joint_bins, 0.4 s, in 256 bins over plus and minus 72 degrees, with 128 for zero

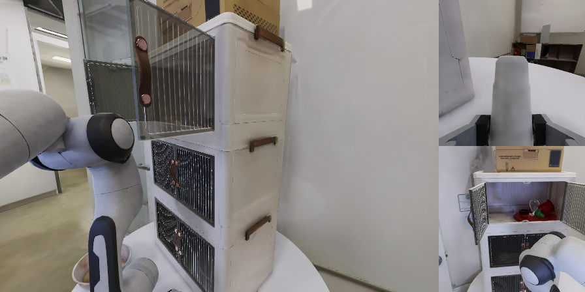R joints 23 70 -14 -120 -92 123 -126, 373 -133 18, 24 -91 -35, -97 -26 2, 39. Camera 82 -322 629, 90 40 -20, 41 -91 1

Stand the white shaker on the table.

128 128 128 128 128 127 128 182
